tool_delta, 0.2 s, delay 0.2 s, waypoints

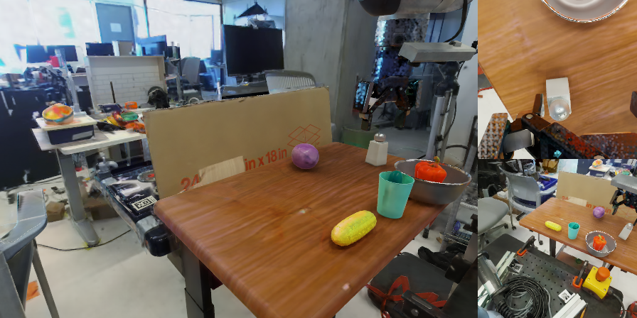R 318 155 599, 0 100 2, -95 0 -31, 88. Camera 253, 0 35 94, 100 1 0

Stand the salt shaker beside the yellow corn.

R484488505500502493499
